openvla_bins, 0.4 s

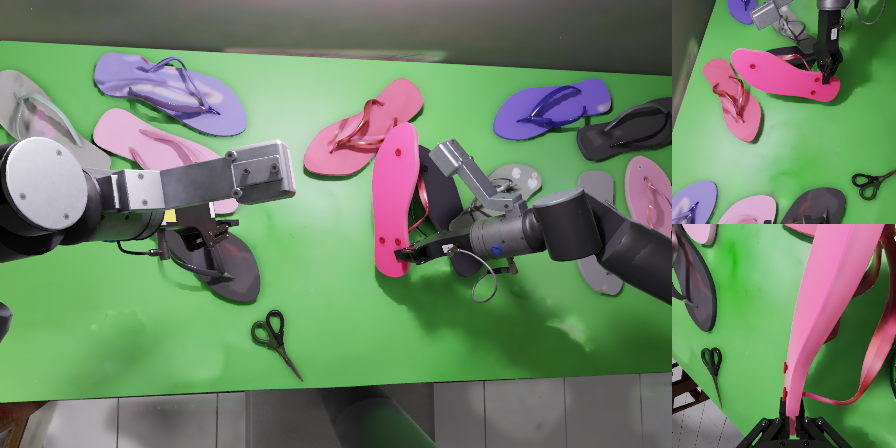R 104 45 779, -67 19 72, 67 -27 70, 4. L -128 -18 567, 31 -2 95, 18 98 -4, 29. Camera 848, 15 -7 -99

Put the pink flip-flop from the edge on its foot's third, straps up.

149 124 108 159 137 106 0 128 128 128 128 128 128 109
